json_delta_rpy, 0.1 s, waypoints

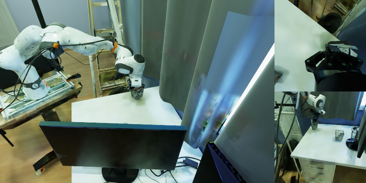R 476 518 119, -31 8 -95, -14 98 13, 5. Camera 1191 -101 938, -54 51 -66, 69 73 0

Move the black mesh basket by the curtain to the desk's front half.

{"arm": {"position": {"x": -4.6, "y": 0.2, "z": 11.4}, "rotation": {"roll": 0.5, "pitch": 1.2, "yaw": -0.1}, "grip": 0.00}}
